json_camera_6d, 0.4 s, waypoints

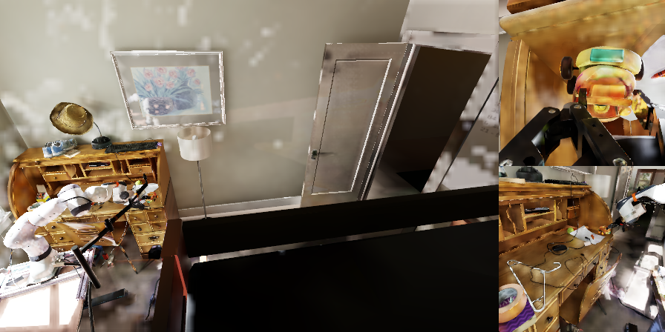R -933 289 2125, 12 19 97, -99 -9 14, 45. Camera 1466, 0 -85 -53
{"arm": {"position": [-0.933, 0.289, 2.125], "rotation": [-0.114, 0.978, -0.176, -0.986, -0.090, 0.139], "gripper": 0.045}}

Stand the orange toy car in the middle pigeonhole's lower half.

{"arm": {"position": [-1.105, 0.218, 2.090], "rotation": [-0.047, 0.939, -0.341, -0.998, -0.030, 0.057], "gripper": 0.005}}
